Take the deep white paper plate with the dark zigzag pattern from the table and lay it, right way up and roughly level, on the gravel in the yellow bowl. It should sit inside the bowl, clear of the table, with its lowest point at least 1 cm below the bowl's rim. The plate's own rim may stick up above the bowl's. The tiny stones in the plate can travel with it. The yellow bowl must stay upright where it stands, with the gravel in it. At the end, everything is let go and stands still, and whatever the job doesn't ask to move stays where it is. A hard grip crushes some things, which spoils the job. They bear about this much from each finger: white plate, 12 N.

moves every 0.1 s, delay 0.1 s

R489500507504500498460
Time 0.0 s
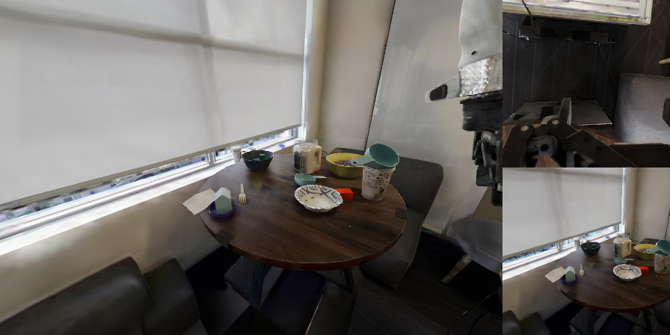C523 R603550313512597481435493425089e693477260

R478501513507500496460
R466502520511500493460
R458502525513501491460
R453502527514501490469
R463500523510502492478
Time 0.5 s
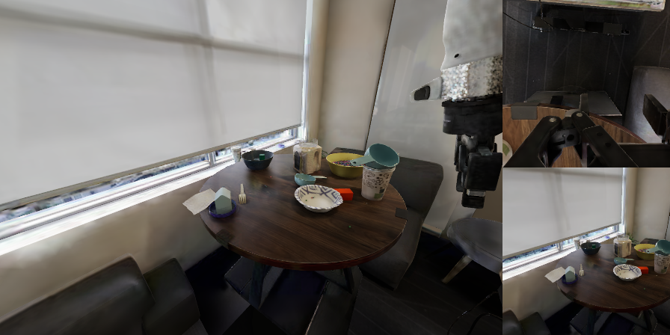C523 R596551317517598491435504424053e687475263

R462501524510502492488
R461501526511502492500
R456501528513502491500
R464501522510502493500
R461502522510502493500
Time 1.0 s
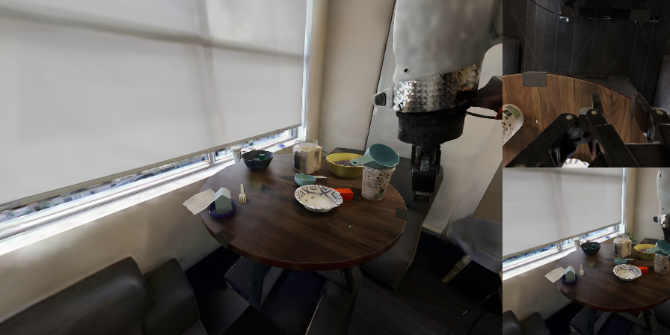C523 R583553324526596505437521426036e673471272

R460503524511502493500
R456504527513502492500
R464503520510502493500
R463504520510502493500
R462504522511503492500
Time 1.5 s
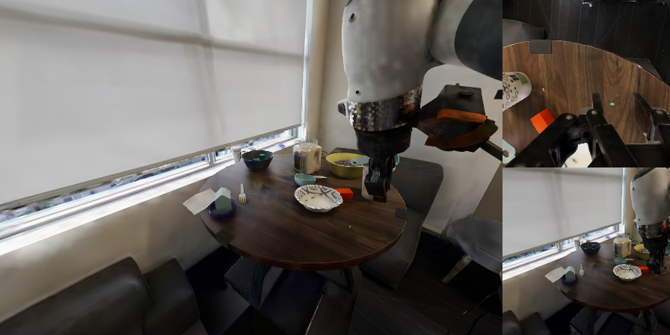C523 R569555332533593518439536429036e658471282

R459504524512503491500
R467503518509503492500
R464506517509503492500
R463507519511503491500
R458507521513503491500
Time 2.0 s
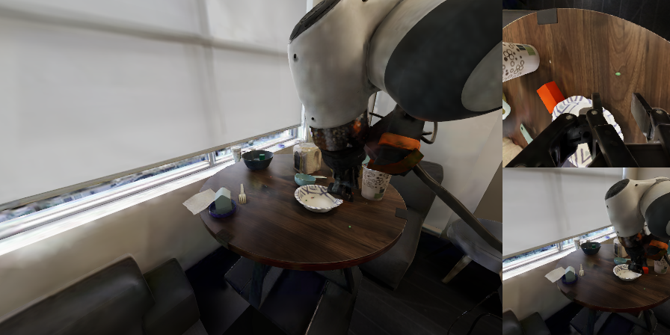C523 R557558339541586531442550436036e643475292

R466506515510503493500
R465510516509503493500
R464511520511503492500
R463511522512503492500
R468510517510503493500
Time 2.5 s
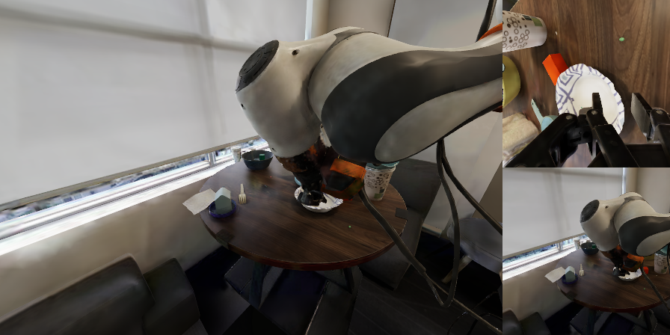C523 R545562346548577542447564444036e628483300

R475513515508504494500
R481512514507504495500
R486510514506503496500
R489508512506503496500
R492506510505503497500
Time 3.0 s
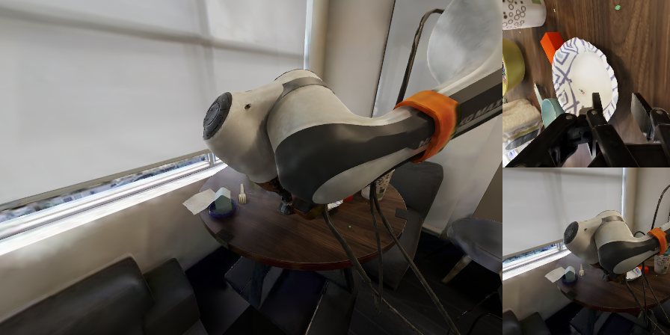C523 R537569351553570548451571450036e615493303

R493504507505502497500
R494503506505502498500
R495502506505502498500
R495502506505502498500
R496502506504502497500
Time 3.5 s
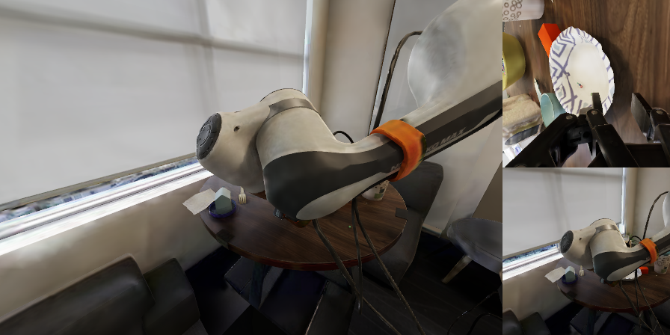C523 R535572354554567551452574453036e612497304

R497500504503502498500
R498498502503502498500
R499496501503502499500
R500495501503502499500
R500495501502502499500
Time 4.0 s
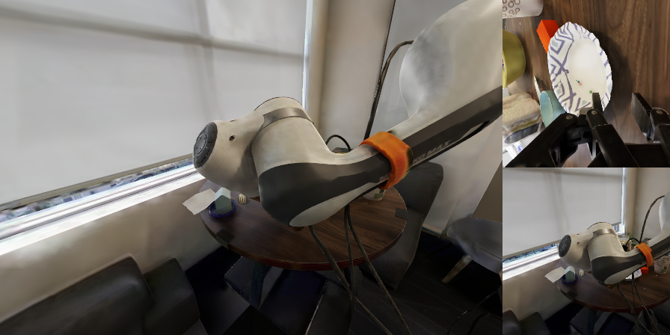C523 R534574355555566552453575454036e610499304

R500495501502502499500
R500497501
hold
hold
hold
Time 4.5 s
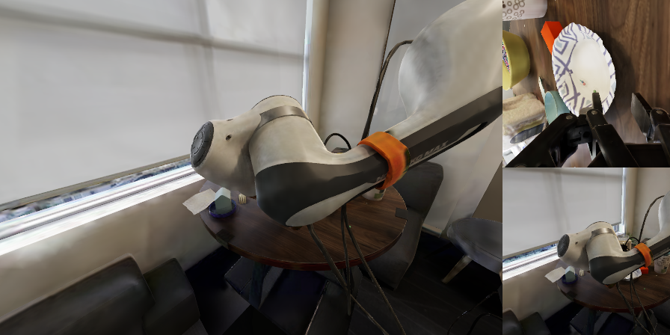C523 R534573355556564552453576456036e609500304

hold
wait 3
R508510507
R514519514
R518526518
R519528519
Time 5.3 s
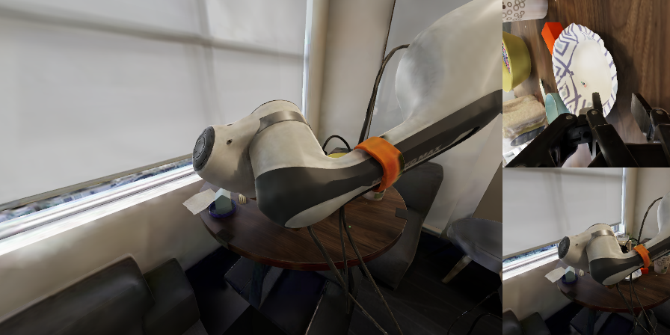C523 R536575357557564552453577457036e609500304

R519524517
R517519514
R514513509
R512509506500498502488
R510507504500498502488
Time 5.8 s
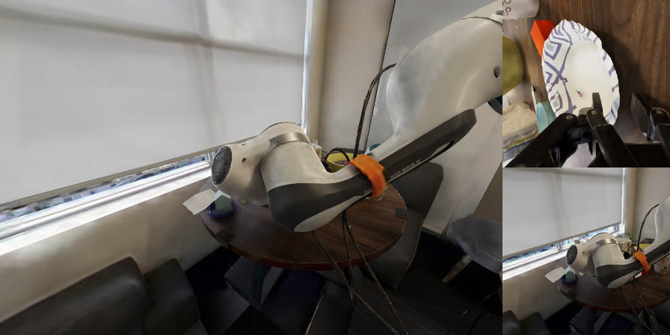C523 R541583363559563551454578457035e610501308

R509506504500497502490
R509506504500497502500
R509507505500498503500
R510507505500498503500
R509505504500498503500
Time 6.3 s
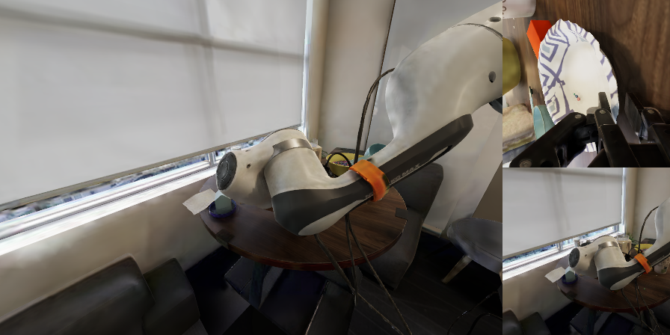C523 R542586364559563551454578457024e611500308

R508505503500498502500
R507505501499498502500
R506505501499498502500
R506505501499498502500
R506505501499498502500
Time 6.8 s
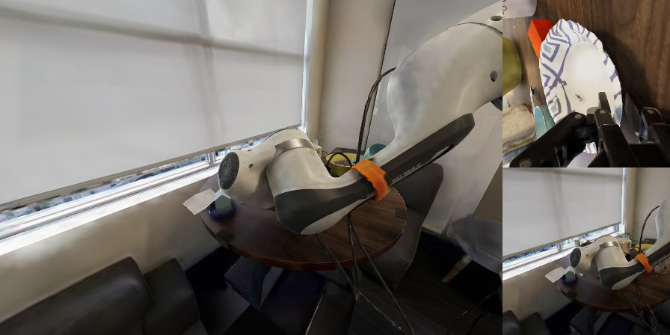C523 R543586365558563552454578458024e611500308

R506505500
R506505499
R505505498
R503505497
R503505497
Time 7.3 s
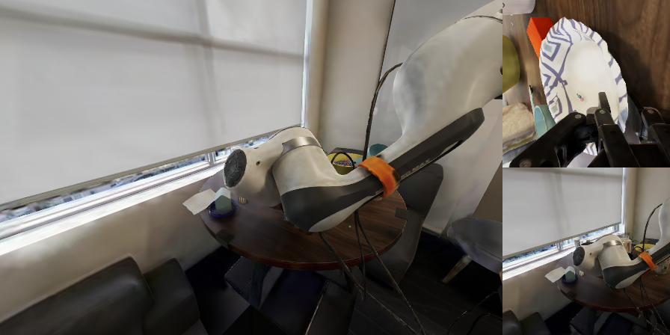C523 R544586366556564553453577457024e613497308

R502505497
R501505498
R501505498
R500505498
R500507497499501500489
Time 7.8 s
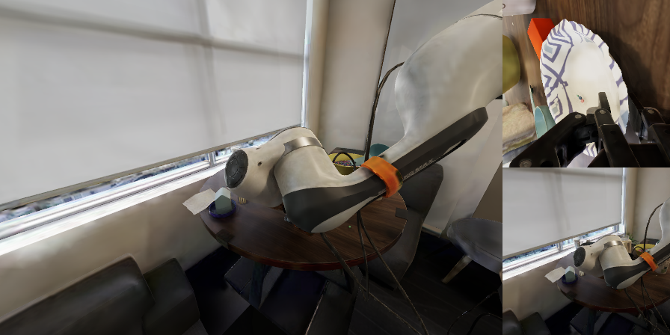C523 R544586365556564553453577457024e614497308

R500509497499501500489
R500508497499501500491
R498505498
R498497498
R498489498
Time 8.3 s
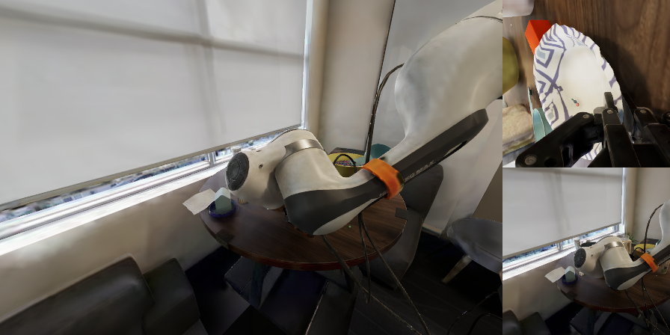C523 R544587365556564553453577457012e614497308

R498471498497501503500
R498453498495501505500
R497439498493500507500
R497432498492499507500
R497447498493498505500
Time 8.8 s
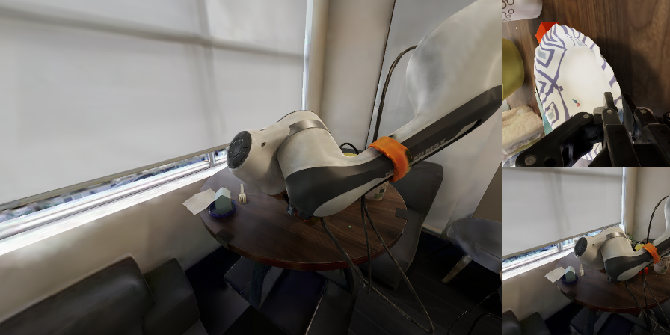C523 R544578365554568550449573456013e617493307

R497466498495498502500
R497483498496498499500
R497493497497498498500
R497495498497498498500
R496494498497499498500
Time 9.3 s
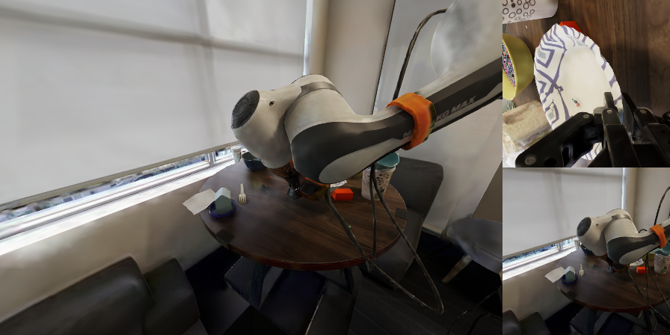C523 R545569365551571548446570453013e622489305

R496493498497499499500
R497493499
R498495500
R499497500
hold
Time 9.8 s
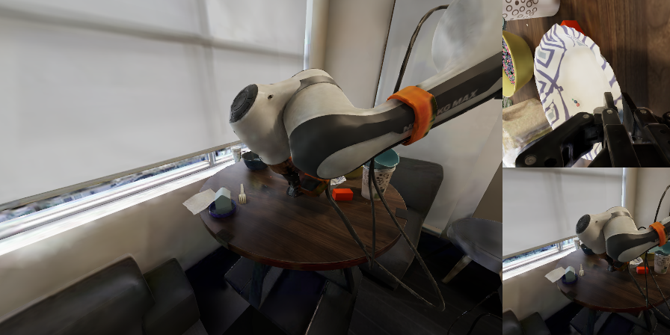C523 R544567365550572547447569451013e622489305

R499502500
R499502500
hold
hold
hold
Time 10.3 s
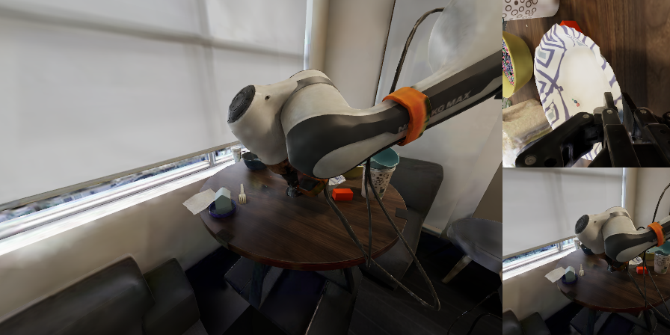C523 R544568365551572547447569450013e621490306

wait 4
R504497511501502500500
R507494521501503500500
R513493533501505500500
R518493542501506500500
R520495544500506499500
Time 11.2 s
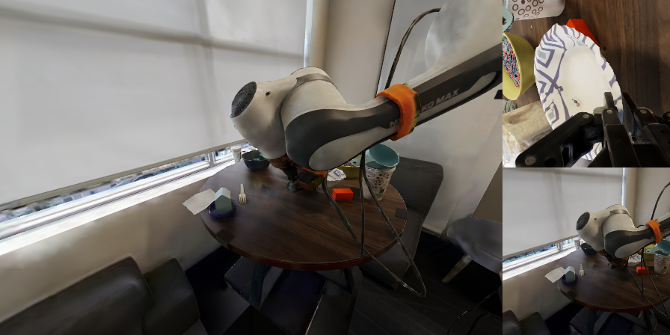C523 R546566370552572545445569453013e622490307

R523497543500506499500
R524498541500506499500
R524499537500505499500
R525500536500505500500
R526500536500505500500
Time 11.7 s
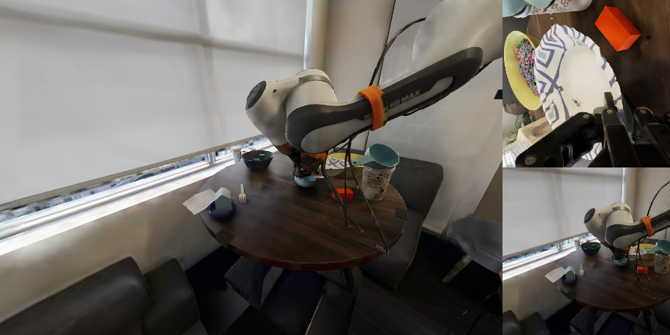C523 R556564386557572540442570459013e624490312

R525501535500505501500
R526501536500505501500
R527502536500505501500
R525502535500504502500
R526501535498503505500
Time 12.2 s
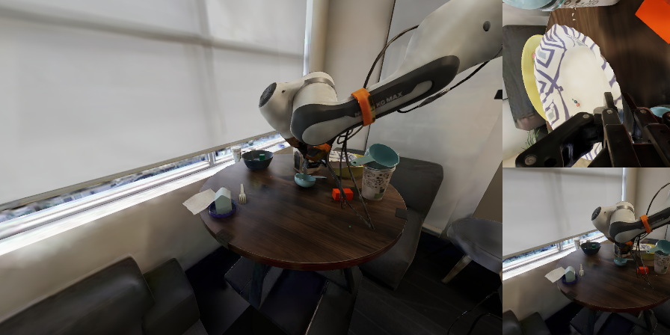C523 R568563398562570535439571465013e626490316

R527499534496502508500
R528497533495501510500
R531493532495500512500
R532490529496499513500
R532491525496498512500
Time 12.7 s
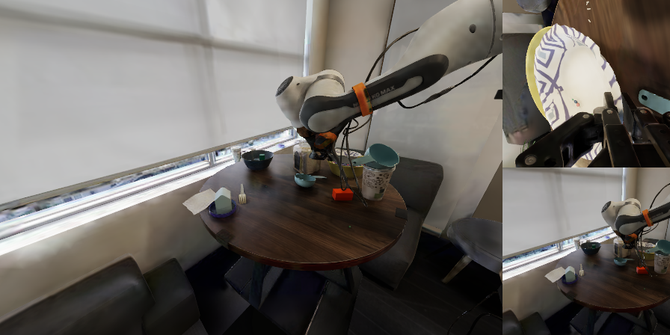C523 R579563412557578527431563464013e632489320

R525493515497497509500
R522496511498497507500
R518498508499497506500
R517499507499497506500
R516499507499497506500
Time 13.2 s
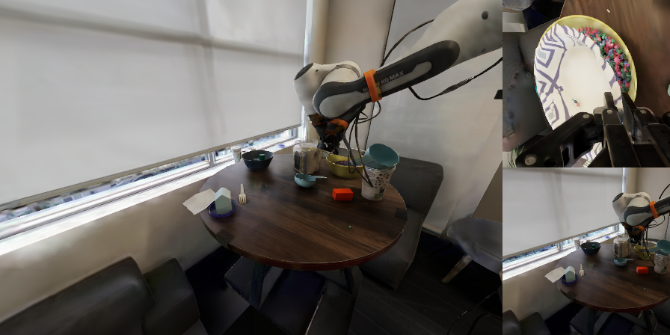C523 R587560419549584523425554462013e638486320

R515499506499498505500
R514498505499498505500
R512499504500498504500
R511499504500498504500
R510499504500498504500
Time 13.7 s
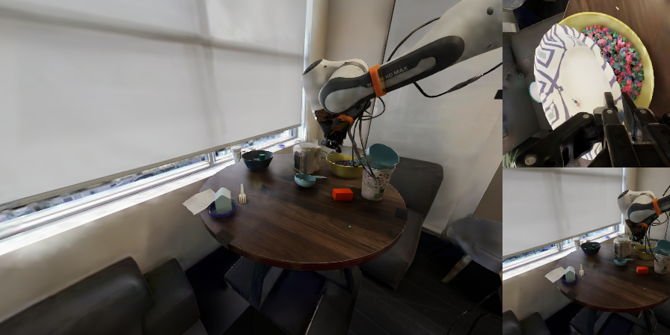C523 R592560422545587521423550460013e641485320

R510499503500498504500
R508499502500497503500
R506500500501497502500
R504500499501498502500
R503501498
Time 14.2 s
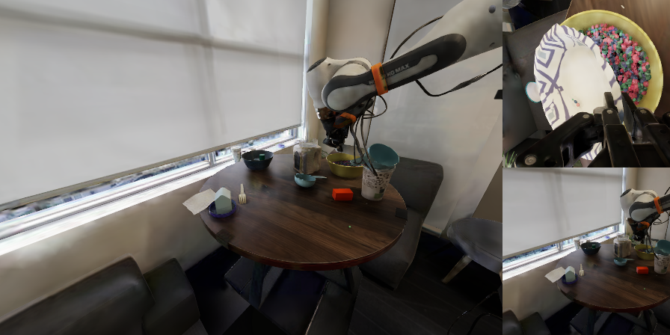C523 R594559424543588520422548460013e642484320

R503500498
R504500499
R504500498
R503499498
R502500498
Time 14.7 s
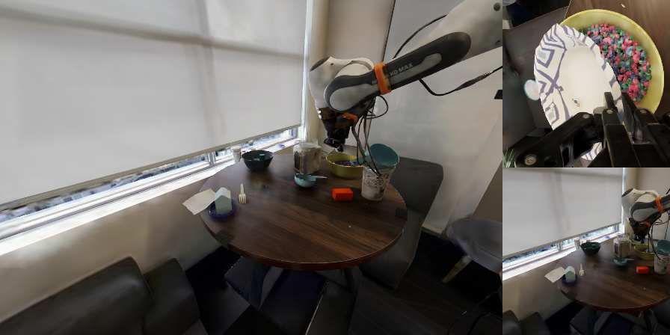C523 R594560424542588521422547459013e643484319

hold
hold
R498501501
R498500501
R498500502
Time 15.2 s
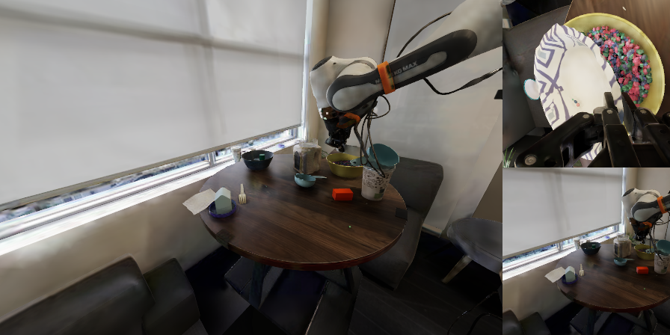C523 R595560423542588522422547459013e644483318

R499500502
R499500502
R499500502
R499500502
R499500502
R499500502
R498500502
R498500502
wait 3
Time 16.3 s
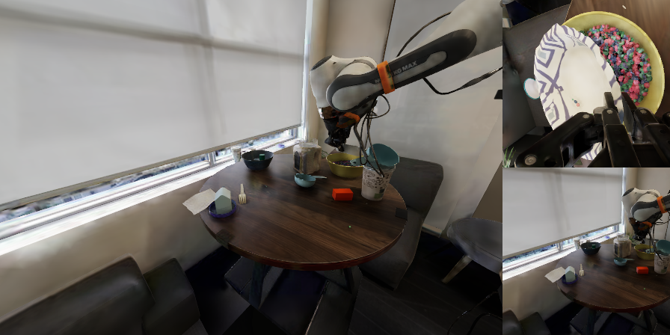C523 R594559423541588522422547459013e644483318

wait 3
R501499498
R501499498
R501510498
R501518498
R501525497
